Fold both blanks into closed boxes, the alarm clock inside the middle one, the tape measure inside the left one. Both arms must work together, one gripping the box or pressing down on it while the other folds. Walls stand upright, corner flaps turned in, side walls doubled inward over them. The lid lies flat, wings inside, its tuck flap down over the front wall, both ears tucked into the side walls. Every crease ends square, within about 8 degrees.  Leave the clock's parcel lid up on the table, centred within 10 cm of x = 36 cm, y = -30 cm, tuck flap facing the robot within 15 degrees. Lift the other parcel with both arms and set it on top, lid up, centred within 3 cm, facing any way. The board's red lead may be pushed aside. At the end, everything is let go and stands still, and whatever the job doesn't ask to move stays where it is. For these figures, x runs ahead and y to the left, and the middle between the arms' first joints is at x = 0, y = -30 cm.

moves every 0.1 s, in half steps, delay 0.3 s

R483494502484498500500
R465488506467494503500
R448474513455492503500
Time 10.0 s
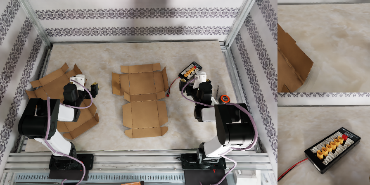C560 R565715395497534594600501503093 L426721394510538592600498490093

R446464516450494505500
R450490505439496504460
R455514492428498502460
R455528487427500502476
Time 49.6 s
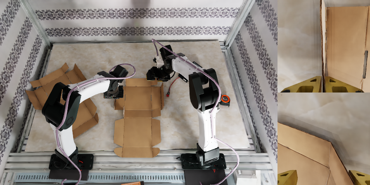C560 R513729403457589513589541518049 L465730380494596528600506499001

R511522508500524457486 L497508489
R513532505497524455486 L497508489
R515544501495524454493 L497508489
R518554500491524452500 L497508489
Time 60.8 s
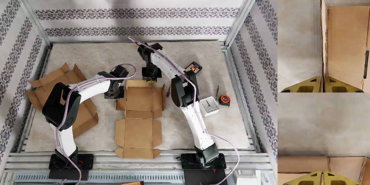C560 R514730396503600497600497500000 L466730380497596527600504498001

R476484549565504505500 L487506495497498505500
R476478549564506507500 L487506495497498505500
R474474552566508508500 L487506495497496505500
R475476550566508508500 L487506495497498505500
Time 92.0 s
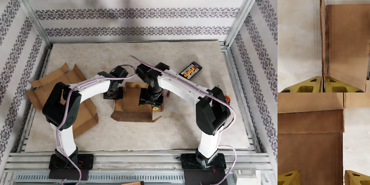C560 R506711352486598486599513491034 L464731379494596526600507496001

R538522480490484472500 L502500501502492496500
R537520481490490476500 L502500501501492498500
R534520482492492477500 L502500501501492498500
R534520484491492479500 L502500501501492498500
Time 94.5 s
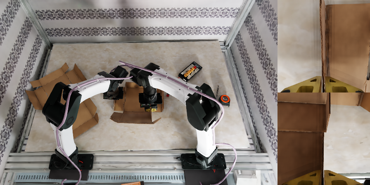C560 R510714350505598481600496505001 L464731379494596526600508496001

R503490506560502498499 L502500501502492496500
R504482514561506501499 L502500501502492496500
R503480515561508501499 L502500501502492496500
R504480518560508503499 L502500501502492496500
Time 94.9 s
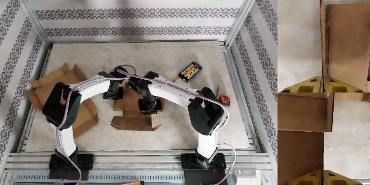C560 R510718345507599490600494507001 L464731379494596526600508496001

R504480518558508502499 L502500501502492496500
R503480520558508502499 L502500501502492496500
R505480521558506502499 L502500501502492496500
R504480522560506503499 L502500501502492496500
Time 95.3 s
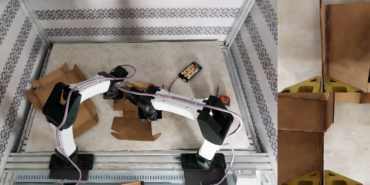C560 R510720341507599511599492506001 L464731379494596526600508496001

R504480522560506503499 L502500501502492496500
R503478524560506503499 L502500501502492496500
R503478524560506503499 L502500501502492496500
R504478527559506504499 L502500501502494496500
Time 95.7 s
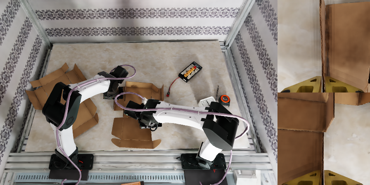C560 R510723338508595531599490505001 L464731379494596526600507496001

R503476529559506504499 L502500501501494498500
R502472530549506506499 L501500503501494498500
R502472530550506504499
R500474530553504503499
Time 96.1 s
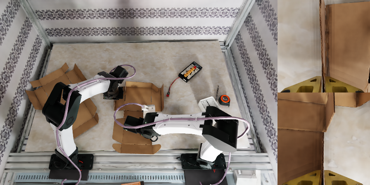C560 R510726337509587549599488503001 L464731379494597525600507497001

R500474530551504502499
R499474531539506503499
R497470530528506503499
R496468529523504503499
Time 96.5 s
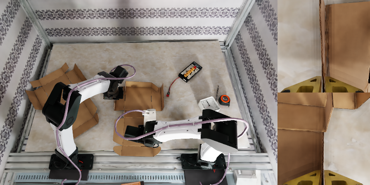C560 R510728336508578562599489501001 L464731379494597525600507498001

R496468529523504503499
R493466530523504503499
R493464530522504505499
R493464530522504505499
R493464530522504505499
R493464530522504505499
R491464529522504505499
R491466529522504505499
R492466528522504505499
R492466528522504505499
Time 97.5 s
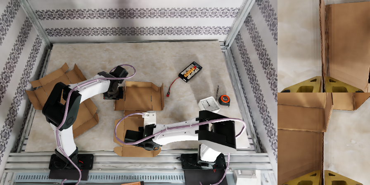C560 R511728336508576564599488501001 L464731379494597525600506499001

R492468528520504506499
R492468528520504506499
R490468527520504506499
R490468527520504506499
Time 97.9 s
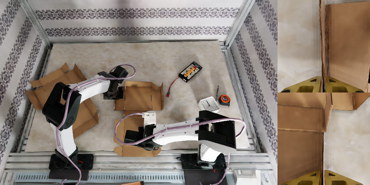C560 R511728336509576565599488501001 L464731379494597525600506499001

R491470525520504506499
R491470525520504506499
R489472524517504507499
R489474521514504508499
R490474519514504508499
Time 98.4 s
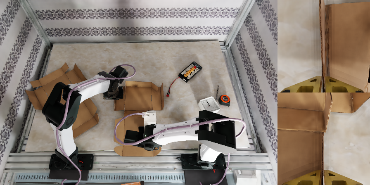C560 R511727336509575566599487501001 L464731379494597525600506499001

R490476519514504508499
R490476519512504507499
R490478519511504508499
R489478517511504508499
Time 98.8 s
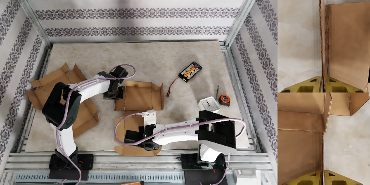C560 R511727337509574567599487501001 L464731379494596526600506500001

R489478517511504508499
R489478517511504508499
R488474518494504511499
R485470519477506513499
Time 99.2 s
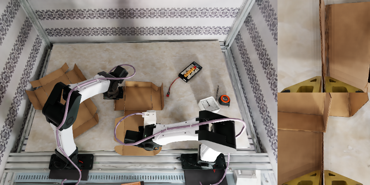C560 R511727337509573568599487501001 L464731379494596526600506500001

R487466520463506514499
R486468518455506517499
R487474516455506517499
R488482510454506514499
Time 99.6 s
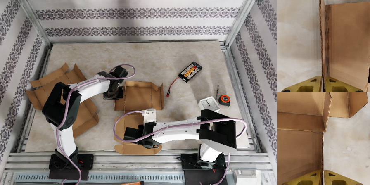C560 R511725338510577563599485501001 L464731379494596526600506500001

R490484510452506513499
R490486510450506512499
R491486513450504509499
R492488516449502507499
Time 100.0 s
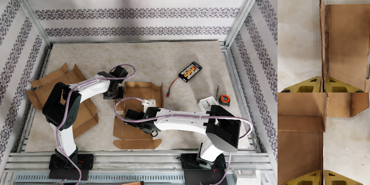C560 R511720342510588546599488502002 L464731379494596526600507499001

R493490517449502507499
R493490517449502507499
R493494517449500507499
R495496518449500507499
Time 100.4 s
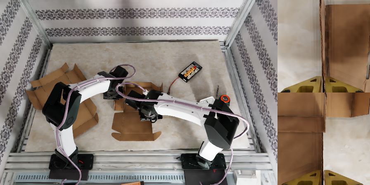C560 R510715347508597523600491503002 L464731379494596526600507499001

R495498518449500507499
R495498518449500507499
R495502518450500505499
R495504513452500506499
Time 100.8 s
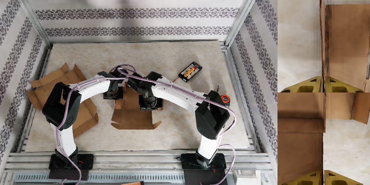C560 R510713353507600505600492504002 L464731379494596526600507499001

R496504500460500506499
R494508490477500506499
R493508487491500504499
R491510486503500504499
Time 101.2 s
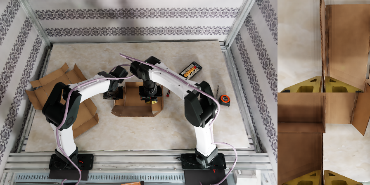C560 R511712359507599486600493505002 L464731379494596526600507499001

R491510486512498502499
R491512486520498501499
R494514490522498501499
R493514492524500502499
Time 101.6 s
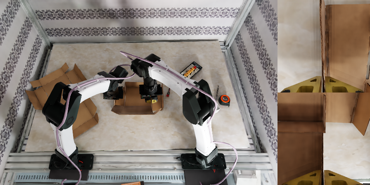C560 R511712360506599484600494505001 L464731379494596526600507499001

R493514492523502503499
R491516491523502503499
R491516491525502504499
R491516491526502503499
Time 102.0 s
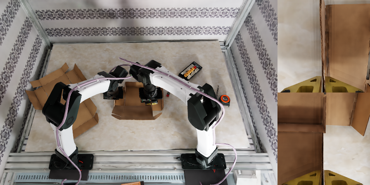C560 R511712358507600497600493506001 L464731379494596526600507499001

R490516493526502503499
R492518494526502503499
R492518494525504504499
R493516496518504505499
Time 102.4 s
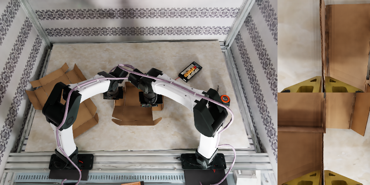C560 R511713356508599512599491506001 L464731379494596526600507499001

R492514498507504504499
R493512501502504505499
R493512501500504504499
R492514502500504504499
